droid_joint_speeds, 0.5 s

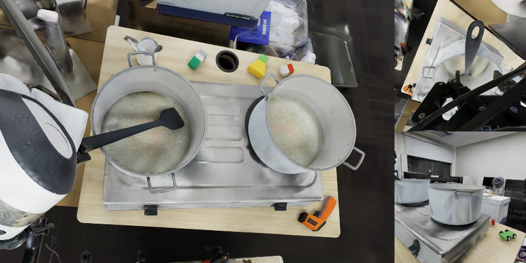R joints -15 -7 52 -95 -12 89 101, 448 284 414, 13 -26 -96, 89 46 -1, 65. Camera 306 200 983, 24 -24 -94, -5 -97 23

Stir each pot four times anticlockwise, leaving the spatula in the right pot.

[0.00, -0.07, -0.02, -0.25, 0.05, 0.21, 0.02, 0.25]
